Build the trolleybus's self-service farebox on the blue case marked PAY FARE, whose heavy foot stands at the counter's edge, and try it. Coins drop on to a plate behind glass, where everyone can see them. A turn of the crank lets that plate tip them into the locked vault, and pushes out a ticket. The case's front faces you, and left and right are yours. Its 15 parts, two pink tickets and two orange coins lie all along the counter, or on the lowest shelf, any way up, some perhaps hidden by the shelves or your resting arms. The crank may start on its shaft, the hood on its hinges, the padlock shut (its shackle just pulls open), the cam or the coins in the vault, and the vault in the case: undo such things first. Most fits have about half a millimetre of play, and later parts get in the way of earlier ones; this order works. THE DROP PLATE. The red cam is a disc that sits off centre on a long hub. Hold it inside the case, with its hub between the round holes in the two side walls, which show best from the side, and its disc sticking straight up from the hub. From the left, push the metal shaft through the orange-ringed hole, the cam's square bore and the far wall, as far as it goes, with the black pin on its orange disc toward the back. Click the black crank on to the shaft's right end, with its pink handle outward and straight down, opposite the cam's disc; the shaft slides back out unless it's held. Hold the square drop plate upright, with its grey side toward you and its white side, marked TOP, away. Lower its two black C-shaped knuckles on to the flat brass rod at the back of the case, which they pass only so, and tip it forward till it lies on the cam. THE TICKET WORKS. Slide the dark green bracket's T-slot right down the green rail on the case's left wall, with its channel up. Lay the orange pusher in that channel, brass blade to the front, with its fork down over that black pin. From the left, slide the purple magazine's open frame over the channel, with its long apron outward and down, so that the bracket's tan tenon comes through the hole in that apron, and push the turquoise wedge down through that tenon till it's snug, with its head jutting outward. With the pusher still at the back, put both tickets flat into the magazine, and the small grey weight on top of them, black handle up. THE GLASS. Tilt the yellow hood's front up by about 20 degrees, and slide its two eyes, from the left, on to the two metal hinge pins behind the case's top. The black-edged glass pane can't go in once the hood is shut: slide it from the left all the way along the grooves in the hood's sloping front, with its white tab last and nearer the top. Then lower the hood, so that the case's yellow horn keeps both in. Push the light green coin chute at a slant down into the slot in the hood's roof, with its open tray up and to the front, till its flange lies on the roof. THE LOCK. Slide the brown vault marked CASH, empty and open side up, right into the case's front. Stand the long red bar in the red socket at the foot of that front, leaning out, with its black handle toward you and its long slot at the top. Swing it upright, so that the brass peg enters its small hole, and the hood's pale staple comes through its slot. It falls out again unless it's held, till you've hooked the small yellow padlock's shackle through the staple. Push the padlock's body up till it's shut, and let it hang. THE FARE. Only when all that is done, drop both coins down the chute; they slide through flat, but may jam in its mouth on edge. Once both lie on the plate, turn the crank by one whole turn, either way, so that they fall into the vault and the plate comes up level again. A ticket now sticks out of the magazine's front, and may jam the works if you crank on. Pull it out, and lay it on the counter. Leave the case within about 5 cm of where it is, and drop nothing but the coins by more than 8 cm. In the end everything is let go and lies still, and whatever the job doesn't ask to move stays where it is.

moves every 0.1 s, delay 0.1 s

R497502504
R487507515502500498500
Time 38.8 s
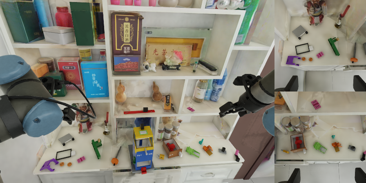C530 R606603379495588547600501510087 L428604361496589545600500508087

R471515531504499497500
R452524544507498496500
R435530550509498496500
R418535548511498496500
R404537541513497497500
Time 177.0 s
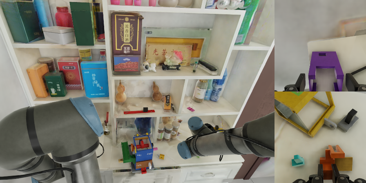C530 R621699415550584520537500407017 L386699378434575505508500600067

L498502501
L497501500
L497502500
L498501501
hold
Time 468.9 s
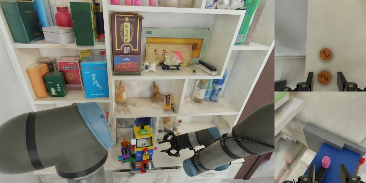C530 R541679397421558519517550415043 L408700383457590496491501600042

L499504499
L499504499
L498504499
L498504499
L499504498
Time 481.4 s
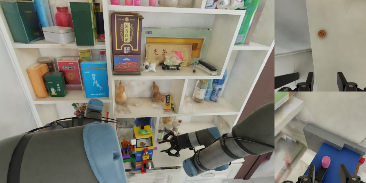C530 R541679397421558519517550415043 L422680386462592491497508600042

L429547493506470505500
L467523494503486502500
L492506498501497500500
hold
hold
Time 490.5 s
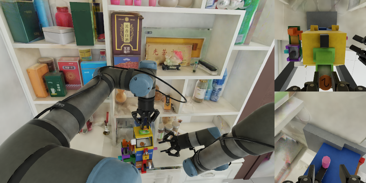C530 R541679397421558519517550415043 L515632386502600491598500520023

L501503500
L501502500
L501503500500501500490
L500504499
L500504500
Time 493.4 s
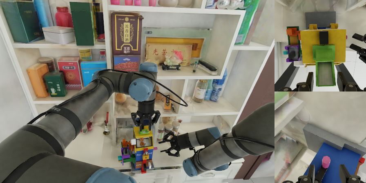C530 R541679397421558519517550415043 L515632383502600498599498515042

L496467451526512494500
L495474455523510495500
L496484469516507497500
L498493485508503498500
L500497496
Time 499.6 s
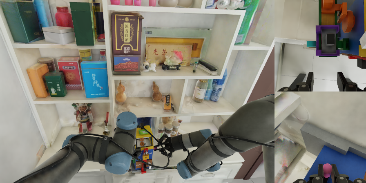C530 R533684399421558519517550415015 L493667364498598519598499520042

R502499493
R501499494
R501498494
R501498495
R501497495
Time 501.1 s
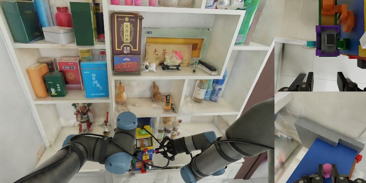C530 R535681392421558518517550415015 L493667364498598519598499520042

hold
hold
R500501503
R499503505
R499504506
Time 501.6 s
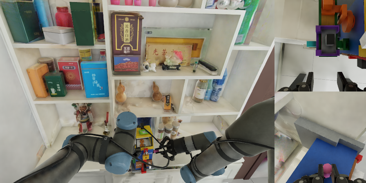C530 R534682392421558519517550415015 L493667364498598519598499520042

R499503505
R499502505
R499502505
R500501505
R500501505
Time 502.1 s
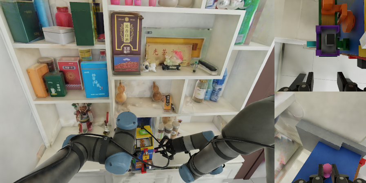C530 R534683395421558519517550415015 L493667364498598519598499520042

R500501505
R499501504
R499501503
R499500503
R500500503
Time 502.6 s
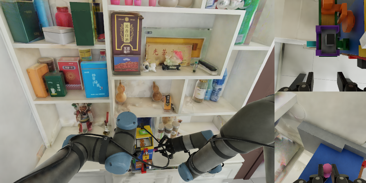C530 R534684396421558519517550415015 L493667364498598519598499520042

R500500503
R500500503
R499500503
R500500503
R500500503
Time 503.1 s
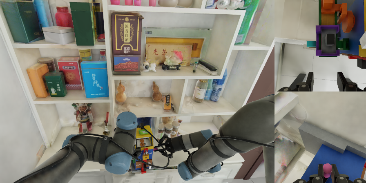C530 R533684397421558519517550415015 L493667364498598519598499520042

R500500504
R499500504
R499500504
R500500502
hold
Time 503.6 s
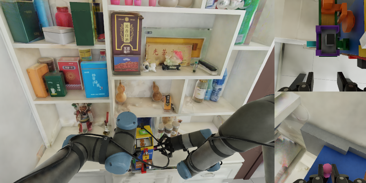C530 R533684399421558519517550415015 L493667364498598519598499520042

hold
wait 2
R499499506
R498498511
R497496514
R498495513
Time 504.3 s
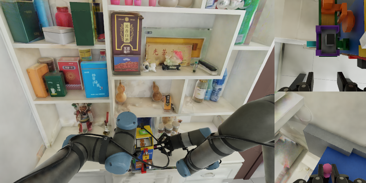C530 R533683401421558519517550415016 L493667364498598519598499520042

R498493512
R498491512
R498489511
R499488510
R499486508
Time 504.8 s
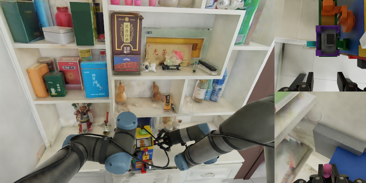C530 R532680406421558518517550415016 L493667364498598519598499520042

R500485507
R500484505
R500484503
R500483501
R500483499
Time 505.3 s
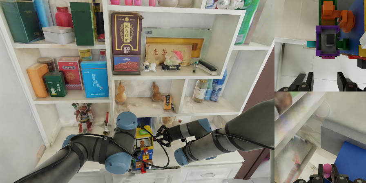C530 R531674408421558518517550415016 L493667364498598519598499520042

R501484497
R501485495
R501486493
R501487491
R501488490
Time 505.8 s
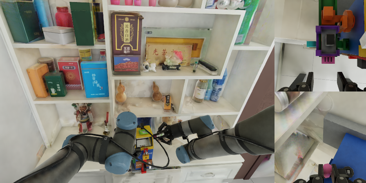C530 R532668406421558518517550415015 L493667364498598519598499520042

R502489488
R502491487
R502493486
R502496486
R502497485
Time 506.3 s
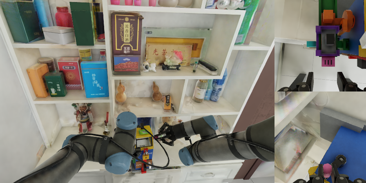C530 R533664401421558519517550415015 L493667364498598519598499520042

R502499485
R502501485
R502504485
R502505485
R501507487
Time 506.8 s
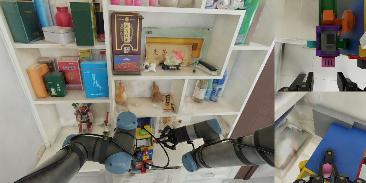C530 R534665395421558519517550415015 L493667364498598519598499520042

R501509488
R501510490
R501513490
R501513493
R501515494
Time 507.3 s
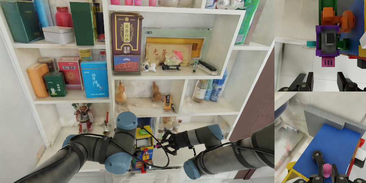C530 R535669390421558519517550415015 L493667364498598519598499520042

R500514497
R500515498
R499515500
R499515502
R499514504
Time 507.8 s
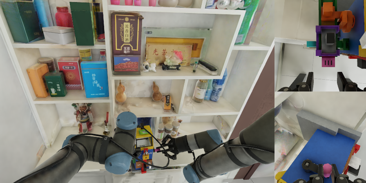C530 R535675389421558519517550415015 L493667364498598519598499520042

R499512505
R499508504
R499507505
R499506506
R499507506
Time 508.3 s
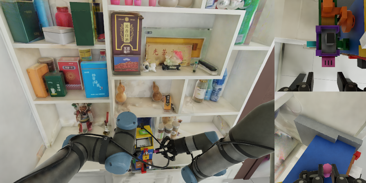C530 R535680391421558519517550415015 L493667364498598519598499520042

R499505506
R499505506
R499504507
R499504506
R499503505
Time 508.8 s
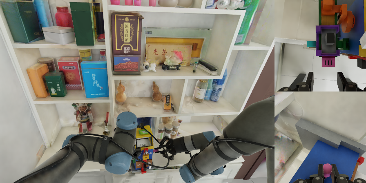C530 R534682394421558519517550415015 L493667364498598519598499520042

R499502505
R499502505
R499502505
R499501504
R499501503
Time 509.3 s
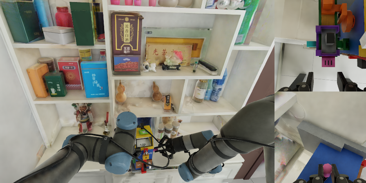C530 R534683396421558519517550415015 L493667364498598519598499520042

R500501503
R500501503
R500501503
R499501502
R499500503
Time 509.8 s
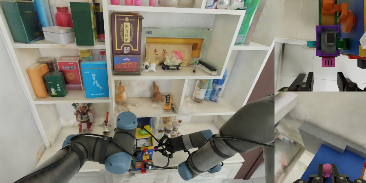C530 R534684397421558519517550415015 L493667364498598519598499520042

R499500503
R500500503
R500500503
R500500503
R499500503
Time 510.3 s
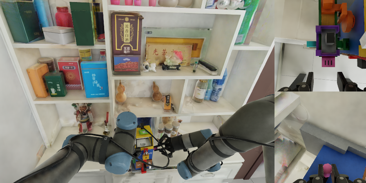C530 R533684398421558519517550415015 L493667364498598519598499520042

R499500503
R499500502
hold
hold
hold
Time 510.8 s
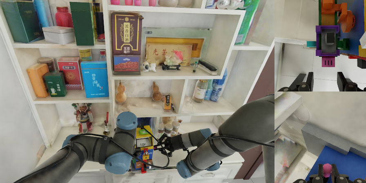C530 R533684399421558519517550415015 L493667364498598519598499520042

hold
R500501500500500500518
R500501500500500500518
R500500500500500500518
R500499500500500500510
hold
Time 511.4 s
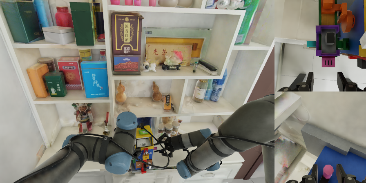C530 R533684399421558518517550415034 L493667364498598519598499520042

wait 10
R512492498
R533477493
R541470490
R527480493
R508494497
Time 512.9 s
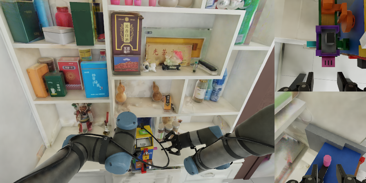C530 R543676397421558519517550415033 L493667364498598519598499520042

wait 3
L501502502
L501504505
L502505507
L502504507501501500500
L502504506
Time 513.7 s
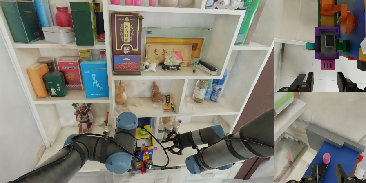C530 R544676397421558519517550415033 L493669366498598519598499520042

L501504505
L501504504
L501503504
L501502503
L501502502
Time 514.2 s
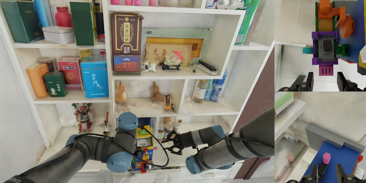C530 R544676397421558519517550415033 L494670368498598519598499519042

L501502502
L501503502
L500503501
L500503501
L500503500
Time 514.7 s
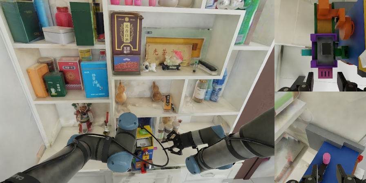C530 R544676397421558519517550415033 L494671369498598520598498519042

L500504501
L500503500
L500503501
L500503500
L500503501
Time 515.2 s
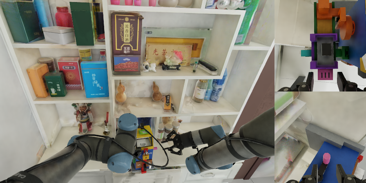C530 R544676397421558519517550415033 L494673369498598520598498519042

L500503501
L500503501
L500503501
hold
hold
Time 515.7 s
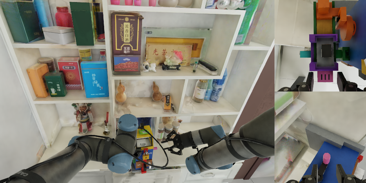C530 R544676397421558519517550415033 L494674369498598520598498519042

hold
hold
L500500500501500500460
L500500500501500500460
L500500500500500500460
L500499500500500500475
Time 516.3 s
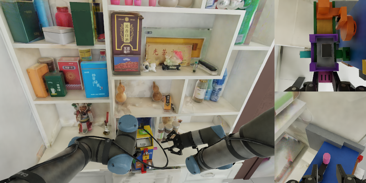C530 R544676397421558519517550415033 L494674369498598520598498519025

L500499500500500500475
L500499500500500500475
hold
hold
hold
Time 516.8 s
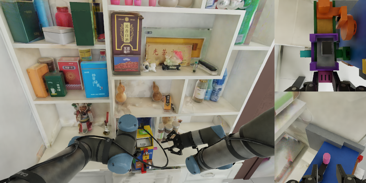C530 R544676397421558519517550415033 L494674369498598520598499519025

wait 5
L501500497
L501500495
L502500493
L501501493
L501501493
L501501494
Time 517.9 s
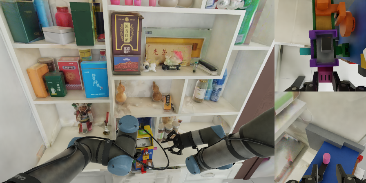C530 R544676397421558519517550415033 L494674367498598520598498519025

L501501494
L501501494
L500501494
L500501495
L500501496
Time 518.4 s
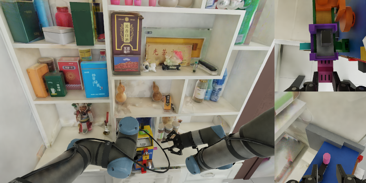C530 R544676397421558519517550415033 L495674365498598520598498519025

L501501497
L500501497
L500501496
L500501496
L501501496
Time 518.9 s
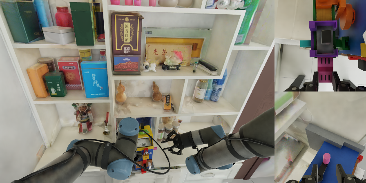C530 R544676397421558519517550415033 L495674364498598520598498519025

L501501496
L500501495
L500501496
L500501496
L500501496
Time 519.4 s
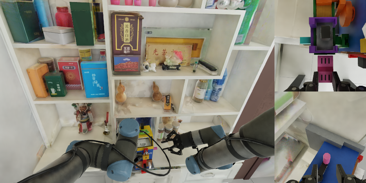C530 R544676397421558519517550415033 L495673363498598520598498519025

L500501497
L500501498
hold
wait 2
L487503497
L459508489500500501490
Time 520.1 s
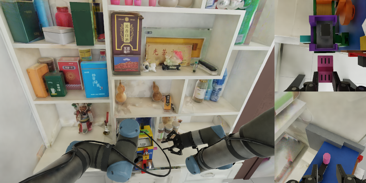C530 R544676397421558519517550415033 L495674362498598520598499519025

L437512482500500502490
L443512481
L471507490
L492502497
hold
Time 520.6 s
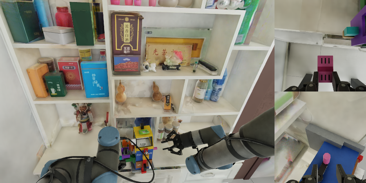C530 R544676397421558519517550415033 L476678356496598520598500519025

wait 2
L489505513499496500490
L463516539498488499490
L436529561497480497490
L435530554497481497490
L463518528498489498490
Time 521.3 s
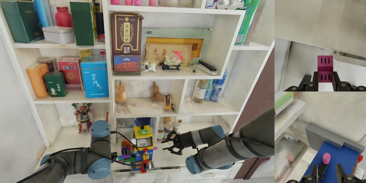C530 R544676397421558518517550415033 L461684370495599516594499534025

L489505507500497500490
hold
hold
hold
L502507511
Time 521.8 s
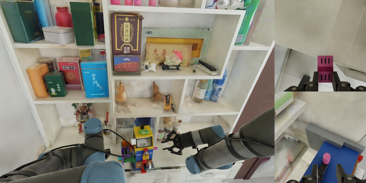C530 R544676397421558518517550415033 L455687374495599515592499540025

L506523533502503502490
L510540551503505504490
L511541546503505504490
L507524524501502502490
L502507507
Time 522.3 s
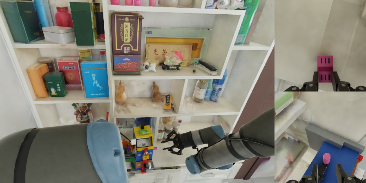C530 R544676397421558519517550415033 L458699388492598518594501535025

hold
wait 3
L500501500
L500503500
L500505500
L500506499
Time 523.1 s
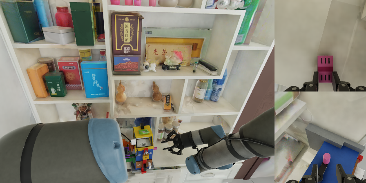C530 R544676397421558518517550415033 L458700390492598519594501535025

L500505499
L500504499
L500504499
L500504499
L500504499
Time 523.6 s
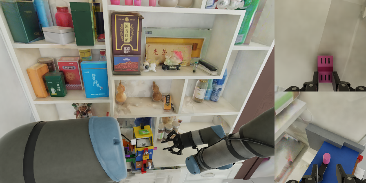C530 R544676397421558518517550415033 L458702390492598519594501535025

L500504499
L500504499
L500504499
L500504499
L500504499
